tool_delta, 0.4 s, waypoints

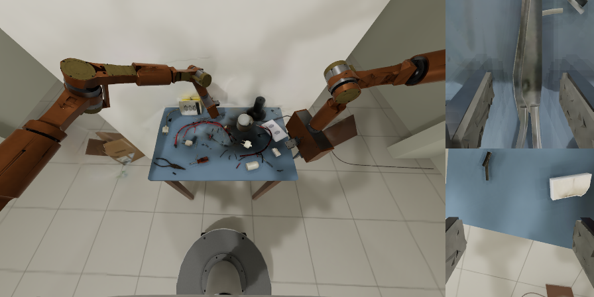R 277 506 259, 1 100 1, -26 -1 97, 49. L -55 620 549, 22 97 10, 42 -1 -91, 29. Base. Head 0 62. Camera 640, 0 88 47, 100 0 0

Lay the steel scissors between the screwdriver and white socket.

R500500500500500500500 L499499502500500500499 B500500500 E500500
